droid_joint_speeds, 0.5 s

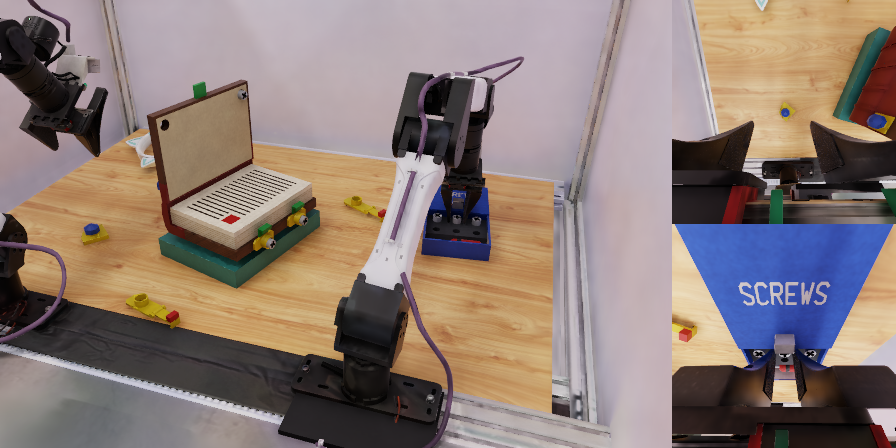R joints -6 140 125 -67 -2 -13, 470 -362 38, 13 2 -99, 12 -99 0, 25. L joints 7 62 60 -52 4 6, 257 327 186, 58 -1 -82, -1 -100 0, 89. Camera -556 -440 623, 81 26 -52, 30 -95 0

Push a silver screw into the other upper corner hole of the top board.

[0.00, 0.00, -0.01, 0.01, 0.00, 0.01, 0.73, 0.00, 0.00, 0.00, 0.00, 0.00, 0.00, 0.00]
